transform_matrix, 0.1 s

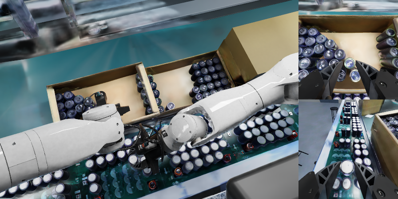R 231 145 140, 0 73 -69, 100 1 0, 35. L 416 186 196, 57 1 -82, 1 -100 0, 45. Camera 98 129 834, 44 -14 -89, -31 -95 0
right matrix: -0.007 1.000 0.000 0.231 0.688 0.005 0.726 0.145 0.726 0.005 -0.688 0.140; gripper: 0.035
left matrix: 0.820 0.013 0.572 0.416 0.011 -1.000 0.007 0.186 0.572 0.000 -0.820 0.196; gripper: 0.045

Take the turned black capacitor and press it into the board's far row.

right matrix: -0.005 1.000 -0.001 0.230 0.690 0.004 0.724 0.143 0.724 0.003 -0.690 0.124; gripper: 0.000
left matrix: 0.821 0.013 0.571 0.416 0.009 -1.000 0.009 0.185 0.571 -0.002 -0.821 0.192; gripper: 0.041
